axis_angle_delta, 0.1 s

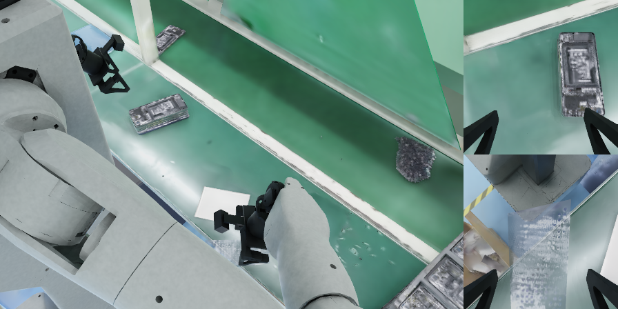R 303 -246 38, -30 28 -91, 68 73 0, 89. L 409 330 130, 58 -21 -79, -33 -94 0, 89. Camera -64 -564 997, 45 43 -78, 69 -72 0

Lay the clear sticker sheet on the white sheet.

right position: -0.1 0.0 -0.9; rotation: 0.38 0.67 0.64 0.4; gripper: 9.0
left position: 0.1 0.3 0.1; rotation: -0.34 0.93 -0.12 0.4; gripper: 9.0
